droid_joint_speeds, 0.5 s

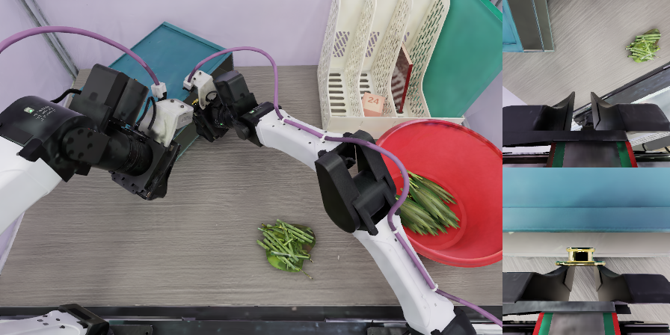R joints 38 150 124 -7 -16 -10, 506 145 47, 46 72 -53, 84 -55 -1, 39. L joints -25 77 76 -65 3 7, 250 186 205, 34 -23 -91, -54 -84 1, 30. Camera -7 4 707, 50 2 -86, 1 -100 -2

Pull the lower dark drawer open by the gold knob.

[-0.06, -0.41, -0.76, 0.35, -0.05, -0.03, 0.65, 0.00, 0.00, 0.00, 0.00, 0.00, 0.00, 0.65]
